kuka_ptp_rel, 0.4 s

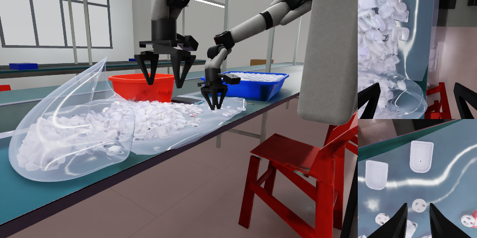R joints -46 47 -68 -95 -38 -34 -66, 348 -128 20, -18 5 -98, 26 97 0, 26. L joints -57 74 -77 -141 -5 58 -56, 296 191 143, -1 2 -100, -100 -2 1, 89. Camera -100 601 213, 62 -73 -27, -76 -65 0

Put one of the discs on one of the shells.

R: PTP_REL {A1 1.00, A2 -0.91, A3 0.43, A4 1.50, A5 -1.04, A6 -0.64, A7 0.68}
R: GRIP(11.2)
L: PTP_REL {A1 -4.23, A2 -4.68, A3 -7.14, A4 1.41, A5 -5.74, A6 -2.76, A7 -0.30}
L: GRIP(83.2)
